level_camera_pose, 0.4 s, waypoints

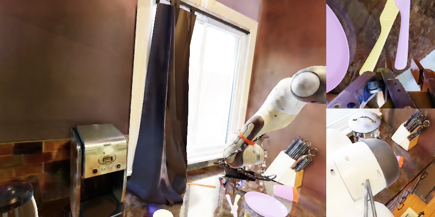R 404 507 811, 3 100 8, -98 1 20, 34. Camera 538, 1 10 100, 100 -8 0
R601627453503600508402501520034

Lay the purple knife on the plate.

R600631454503600508402501520034
